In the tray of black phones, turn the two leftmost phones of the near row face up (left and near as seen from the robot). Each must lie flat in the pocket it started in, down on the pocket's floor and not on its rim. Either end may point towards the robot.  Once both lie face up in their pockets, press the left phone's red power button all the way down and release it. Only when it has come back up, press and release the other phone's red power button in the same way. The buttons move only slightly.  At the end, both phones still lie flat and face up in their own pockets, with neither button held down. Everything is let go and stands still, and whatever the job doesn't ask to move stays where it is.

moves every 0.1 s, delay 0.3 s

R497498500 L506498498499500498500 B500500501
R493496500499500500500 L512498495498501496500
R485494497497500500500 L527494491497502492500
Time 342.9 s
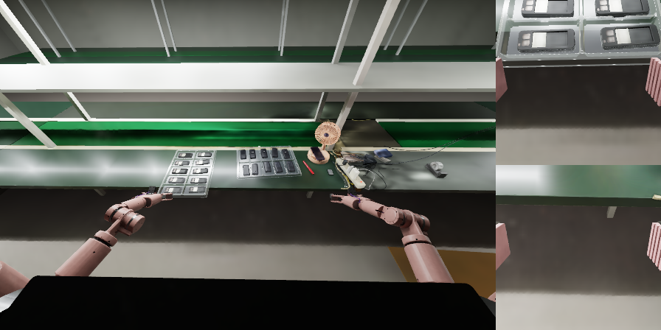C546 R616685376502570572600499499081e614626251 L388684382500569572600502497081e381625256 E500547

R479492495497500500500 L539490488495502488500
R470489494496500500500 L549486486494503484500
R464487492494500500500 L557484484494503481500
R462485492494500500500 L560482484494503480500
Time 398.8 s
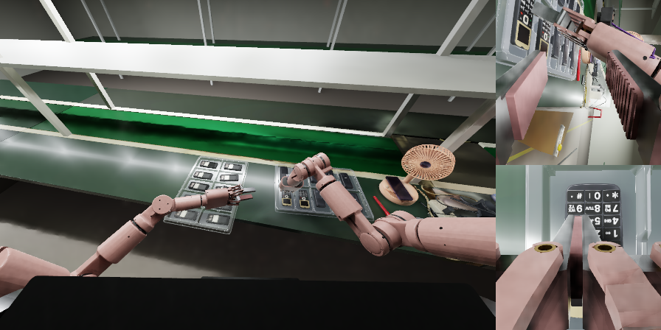C547 R550683375504591542599501488000e586615288 L507654353590525535524403508038e399630267 E500547

R535502482
R528503486
R516506492
R506508498
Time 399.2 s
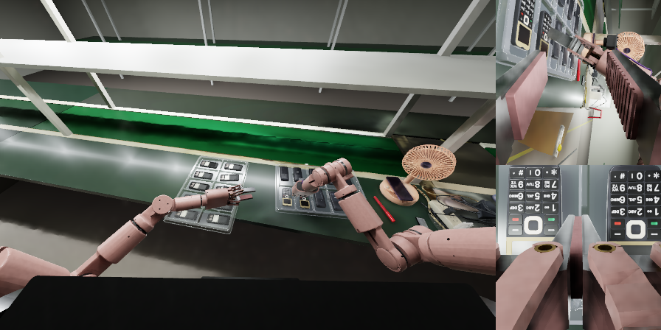C547 R565683367504590542599501489000e596622281 L507654353590525534524403508038e399630267 E500547

R501506500
R500505499
R500503499
hold
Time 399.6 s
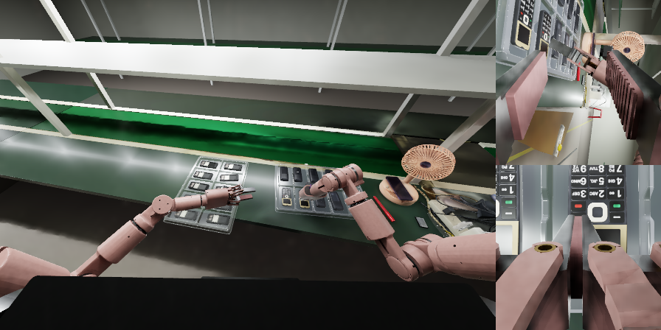C547 R569685365505591542599500488000e601624278 L507654353590525534524403508038e399630267 E500547

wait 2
R500500507
R501499514
R502500519
R502502520
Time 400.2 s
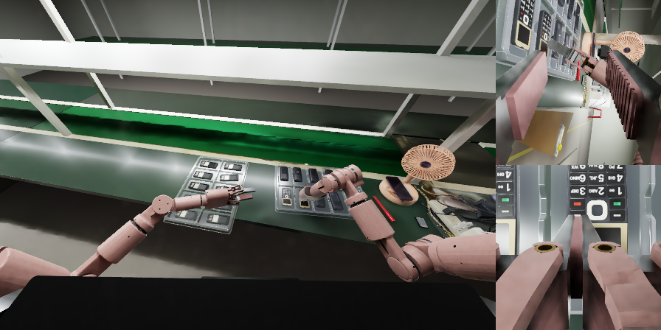C547 R569687365505591542599500488000e600623279 L507654353590525534524403508038e399630267 E500547

R501504512
R499506505
R499507500
R500507498
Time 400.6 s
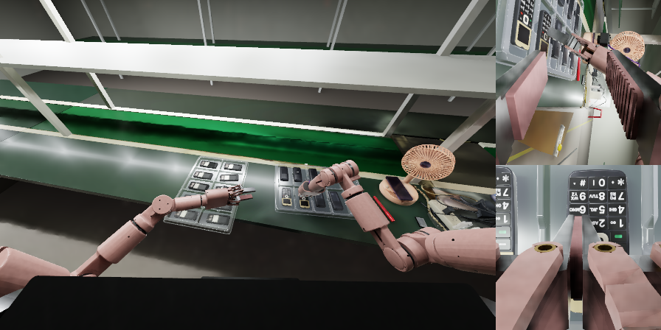C547 R570687372505591542599500488000e599621283 L507654353590525534524403508038e399630267 E500547

R500506498
R500504499
R500503500
R500502500
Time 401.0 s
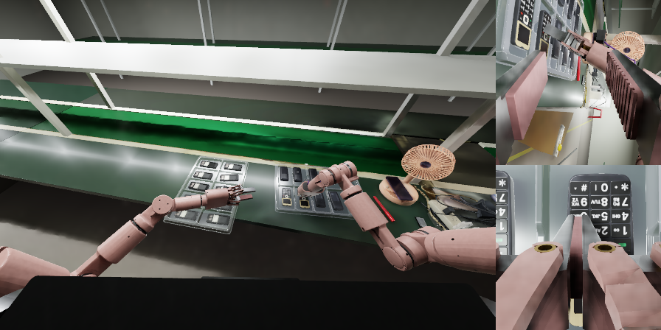C547 R570689373505591542599500489000e599621283 L507654353590525534524403508038e399630267 E500547

hold
hold
hold
hold
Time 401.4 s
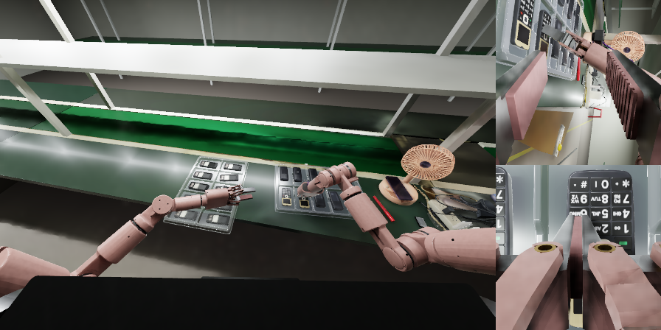C547 R570690373504590543599500489000e599621283 L507654353590525534524403508038e399630267 E500547

R500502500
R500502499
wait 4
R501495502
R502489503
R500482502
R498477501
R492468500
R486461499
R484457500501500500540
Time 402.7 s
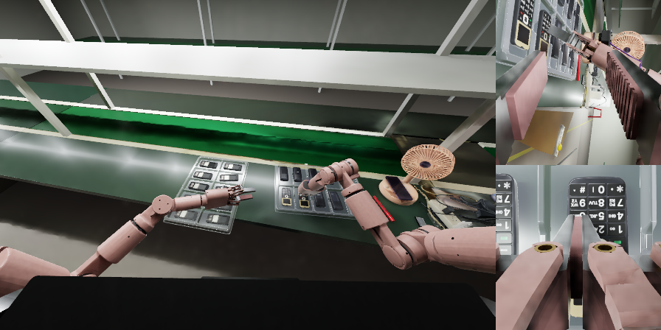C547 R569684372505591542599500488000e598620285 L507654353590525534524403508038e399630267 E500547

R485455500501500500540
R489467501501499500540
R493479502501499500540
R497490501500500500539
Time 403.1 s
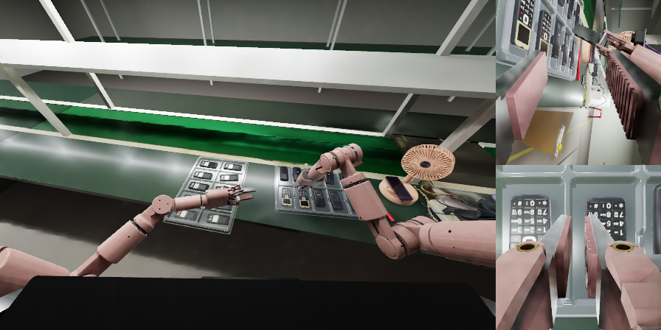C547 R564665372505591542599500488028e595617289 L507654353590525534524403508038e399630267 E500547

R498497501500500501526
R500500500500500500510
hold
hold
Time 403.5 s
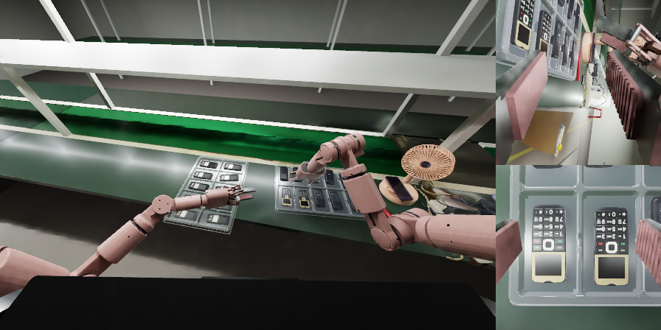C547 R562660372505590542599500489079e593614292 L507654353590525534524403508038e399630267 E500547

hold
hold
hold
hold
